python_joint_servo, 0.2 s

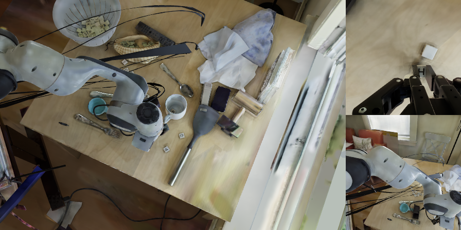R joints -4 54 -25 -87 30 135 51, 636 -287 19, 0 1 -100, 100 -2 0, 17. Camera 572 -611 1395, 12 26 -96, 92 -39 1
arm.servo_j([-0.063, 0.941, -0.444, -1.527, 0.519, 2.348, 0.896])
arm.gripper.move(0.017)

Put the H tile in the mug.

arm.servo_j([-0.002, 0.815, -0.526, -1.560, 0.494, 2.235, 1.024])
arm.gripper.move(0.000)
